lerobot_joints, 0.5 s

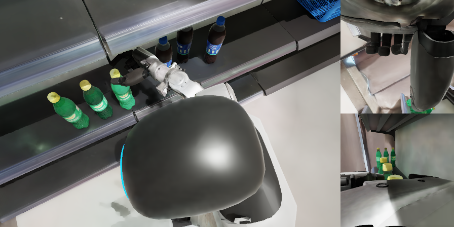R joints -11 1 -61 -49 1 46 5, 235 -368 238, 100 3 1, 3 -100 1, 48, tips -45 71 196, -46 135 204, -40 77 130, -64 82 125, -80 90 121. L joints -8 25 -13 9 0 -22 46, 310 195 156, 84 -52 -15, 54 81 24, 104, tips 6 43 197, 11 170 209, 21 89 128, 40 92 130, 61 100 128. Camera 114 28 785, -6 -38 -92, -99 14 0
{"right_j1.pos": -10.6, "right_j2.pos": 1.1, "right_j3.pos": -61.4, "right_j4.pos": -49.5, "right_j5.pos": 1.0, "right_j6.pos": 45.6, "right_j7.pos": 5.4, "right_grip.pos": 46, "right_thumb_x.pos": -45.5, "right_thumb_y.pos": 70.7, "right_thumb_z.pos": 196.2, "right_index_x.pos": -46.0, "right_index_y.pos": 135.1, "right_index_z.pos": 203.8, "right_middle_x.pos": -39.8, "right_middle_y.pos": 76.9, "right_middle_z.pos": 129.6, "right_ring_x.pos": -63.9, "right_ring_y.pos": 82.0, "right_ring_z.pos": 124.5, "right_little_x.pos": -80.4, "right_little_y.pos": 89.7, "right_little_z.pos": 121.1, "left_j1.pos": -8.0, "left_j2.pos": 24.6, "left_j3.pos": -13.1, "left_j4.pos": 8.6, "left_j5.pos": 0.4, "left_j6.pos": -21.5, "left_j7.pos": 46.0, "left_grip.pos": 100, "left_thumb_x.pos": 5.6, "left_thumb_y.pos": 43.5, "left_thumb_z.pos": 197.1, "left_index_x.pos": 10.7, "left_index_y.pos": 169.7, "left_index_z.pos": 208.8, "left_middle_x.pos": 21.1, "left_middle_y.pos": 89.2, "left_middle_z.pos": 127.5, "left_ring_x.pos": 39.8, "left_ring_y.pos": 91.9, "left_ring_z.pos": 129.5, "left_little_x.pos": 61.0, "left_little_y.pos": 99.7, "left_little_z.pos": 128.4}

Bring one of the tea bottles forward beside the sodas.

{"right_j1.pos": -22.7, "right_j2.pos": -8.3, "right_j3.pos": -60.1, "right_j4.pos": -54.1, "right_j5.pos": -3.6, "right_j6.pos": 65.6, "right_j7.pos": -4.2, "right_grip.pos": 64, "right_thumb_x.pos": -46.4, "right_thumb_y.pos": 64.3, "right_thumb_z.pos": 197.6, "right_index_x.pos": -46.6, "right_index_y.pos": 141.4, "right_index_z.pos": 205.1, "right_middle_x.pos": -39.8, "right_middle_y.pos": 76.9, "right_middle_z.pos": 129.6, "right_ring_x.pos": -63.9, "right_ring_y.pos": 82.0, "right_ring_z.pos": 124.5, "right_little_x.pos": -80.4, "right_little_y.pos": 89.7, "right_little_z.pos": 121.1, "left_j1.pos": -8.0, "left_j2.pos": 24.6, "left_j3.pos": -13.1, "left_j4.pos": 8.6, "left_j5.pos": 0.4, "left_j6.pos": -21.5, "left_j7.pos": 46.0, "left_grip.pos": 100, "left_thumb_x.pos": 5.6, "left_thumb_y.pos": 43.5, "left_thumb_z.pos": 197.1, "left_index_x.pos": 10.7, "left_index_y.pos": 169.7, "left_index_z.pos": 208.8, "left_middle_x.pos": 21.1, "left_middle_y.pos": 89.2, "left_middle_z.pos": 127.5, "left_ring_x.pos": 39.8, "left_ring_y.pos": 91.9, "left_ring_z.pos": 129.5, "left_little_x.pos": 61.0, "left_little_y.pos": 99.7, "left_little_z.pos": 128.3}
